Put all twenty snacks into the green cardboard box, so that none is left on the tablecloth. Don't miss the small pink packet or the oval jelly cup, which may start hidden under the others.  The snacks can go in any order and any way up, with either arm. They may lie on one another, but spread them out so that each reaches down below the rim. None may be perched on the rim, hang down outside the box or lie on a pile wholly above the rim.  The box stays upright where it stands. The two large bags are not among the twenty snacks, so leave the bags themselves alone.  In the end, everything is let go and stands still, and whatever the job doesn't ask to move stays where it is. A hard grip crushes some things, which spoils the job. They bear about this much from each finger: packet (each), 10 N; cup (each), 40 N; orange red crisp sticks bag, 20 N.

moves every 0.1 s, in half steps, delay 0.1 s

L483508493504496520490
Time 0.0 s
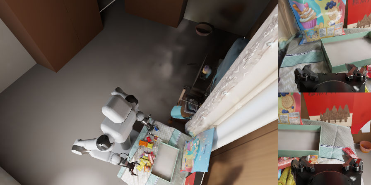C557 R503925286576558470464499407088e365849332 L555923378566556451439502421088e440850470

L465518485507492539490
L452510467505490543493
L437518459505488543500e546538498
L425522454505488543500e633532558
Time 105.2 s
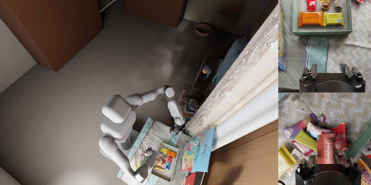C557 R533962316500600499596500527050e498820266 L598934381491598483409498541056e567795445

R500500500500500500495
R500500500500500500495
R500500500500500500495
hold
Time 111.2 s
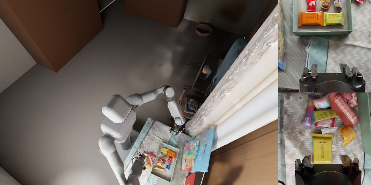C557 R503956298505600496586494449073e483808251 L598934381491598483409498541056e567795445

R489528508e539506527
R503522496497498499495
R501516493497500499495
R496510500501500502495e533492523
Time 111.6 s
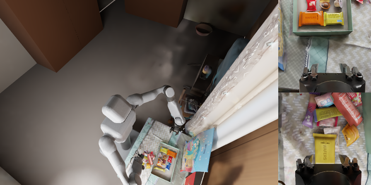C557 R502961298507600495586491449069e487810254 L598934381491598483409498541056e567795445

R498506501501500502495e540482528
R503500494497498499495
R500500496499500498495
R497500499500500500495
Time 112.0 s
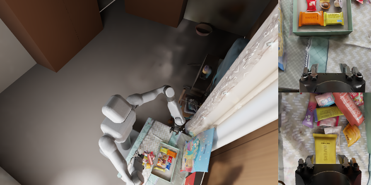C557 R502962298507600495586491449062e491809257 L598934381491598483409498541056e567795445

R496500502501500502495
hold
hold
hold
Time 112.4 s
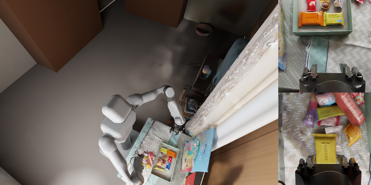C557 R501962299506600496586492449059e491808257 L598934381491598483409498541056e567795445

hold
R500478500
R498458501
R496428502
R496408505e507404505
R529414498506500499500e514396517
